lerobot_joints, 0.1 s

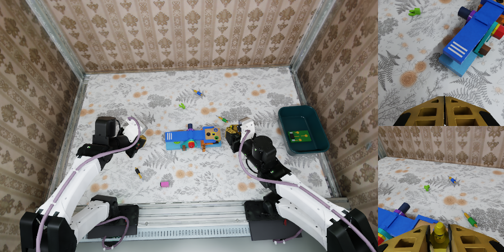R joints 26 47 13 21 1 6, 276 -162 178, 87 44 -23, 43 -90 -9, 18. L joints -13 58 37 -26 27 28, 261 179 150, 50 -56 -67, -75 -67 0, 0. Camera -138 -9 939, 49 1 -87, -3 -100 -2
{"right_j1.pos": 25.8, "right_j2.pos": 46.8, "right_j3.pos": 12.8, "right_j4.pos": 20.7, "right_j5.pos": 0.6, "right_j6.pos": 5.7, "right_grip.pos": 20, "left_j1.pos": -13.0, "left_j2.pos": 58.2, "left_j3.pos": 36.5, "left_j4.pos": -26.4, "left_j5.pos": 27.4, "left_j6.pos": 28.0, "left_grip.pos": 0}

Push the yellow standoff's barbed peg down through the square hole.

{"right_j1.pos": 25.2, "right_j2.pos": 51.5, "right_j3.pos": 13.1, "right_j4.pos": 36.3, "right_j5.pos": -1.2, "right_j6.pos": -0.5, "right_grip.pos": 5, "left_j1.pos": -13.0, "left_j2.pos": 58.2, "left_j3.pos": 36.5, "left_j4.pos": -26.4, "left_j5.pos": 27.4, "left_j6.pos": 28.0, "left_grip.pos": 0}
